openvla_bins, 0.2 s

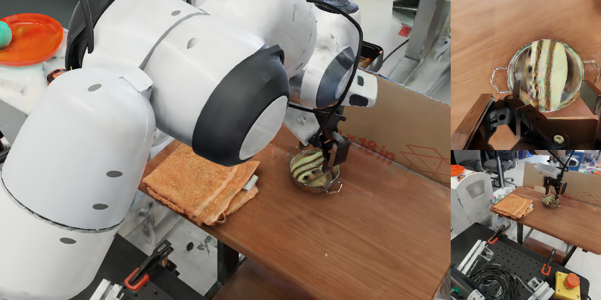R 174 14 1129, 0 70 71, -52 -61 60, 72. Camera 890, 0 -68 -73

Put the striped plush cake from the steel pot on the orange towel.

128 132 131 128 128 128 206
